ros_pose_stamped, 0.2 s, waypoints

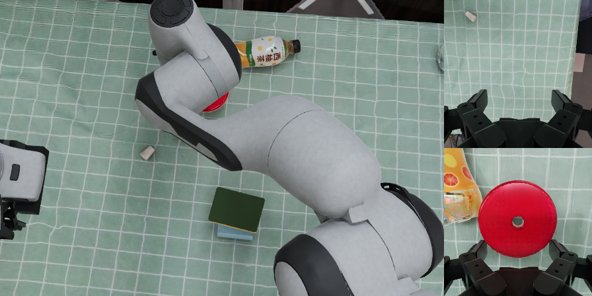R 637 140 52, 1 -2 -100, -100 -4 -1, 83. L 339 364 254, 0 0 -100, -100 -4 0, 85. Camera 217 26 1088, 27 3 -96, 11 -99 0
right_pose: {position: {x: 0.6370, y: 0.1397, z: 0.0521}, orientation: {x: 0.721, y: -0.693, z: 0.014, w: 0.004}}
right_gripper: {position: 0.0825}
left_pose: {position: {x: 0.3395, y: 0.3636, z: 0.2542}, orientation: {x: -0.721, y: 0.693, z: 0.000, w: 0.001}}
left_gripper: {position: 0.0846}

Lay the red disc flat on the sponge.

right_pose: {position: {x: 0.6273, y: 0.1388, z: 0.0555}, orientation: {x: 0.721, y: -0.693, z: 0.001, w: 0.004}}
right_gripper: {position: 0.0716}
left_pose: {position: {x: 0.3395, y: 0.3638, z: 0.2541}, orientation: {x: -0.721, y: 0.693, z: 0.000, w: 0.001}}
left_gripper: {position: 0.0850}
